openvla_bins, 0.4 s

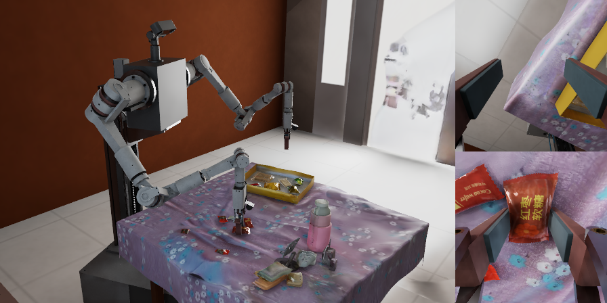R 48 306 1696, 1 94 35, -20 34 -92, 40. L 306 -28 2241, 0 94 35, -12 35 -93, 67. Camera 884, 0 -94 -34

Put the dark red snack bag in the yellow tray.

128 115 124 128 128 128 118 128 128 128 128 128 128 221
